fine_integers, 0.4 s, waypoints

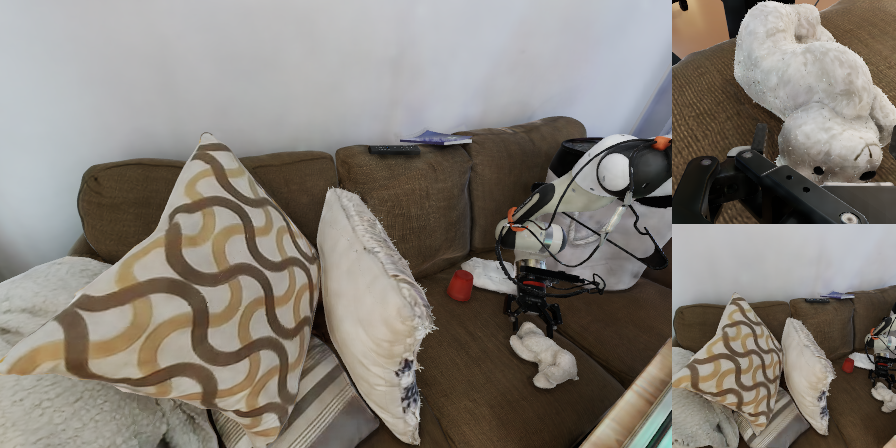R 317 -142 54, -63 62 -47, 70 71 -1, 88. Camera 138 671 791, 69 -45 -56, -51 -86 6
31741,-14189,5420,-8007,-19394,-4722,8788

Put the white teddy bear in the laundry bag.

31741,-14189,4820,-8117,-19633,-4663,8467
